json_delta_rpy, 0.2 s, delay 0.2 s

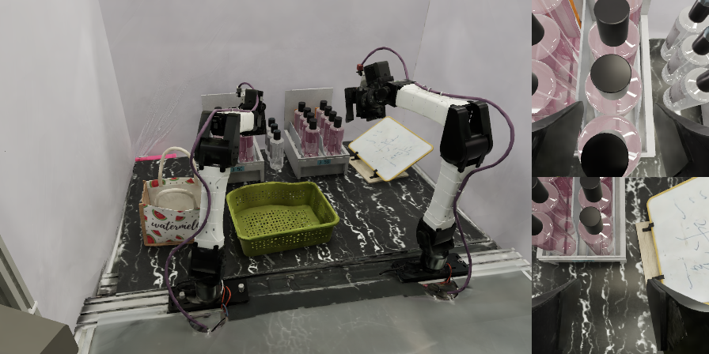R 438 -227 278, 86 -1 -50, -1 -100 1, 70. L 563 139 193, 91 3 -41, 4 -100 1, 70. Camera -653 264 776, 83 -14 -54, -16 -99 0

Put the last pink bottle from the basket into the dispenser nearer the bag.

{"left": {"position": {"x": -32.9, "y": -1.5, "z": 16.6}, "rotation": {"roll": 0.2, "pitch": 0.5, "yaw": -0.1}}}
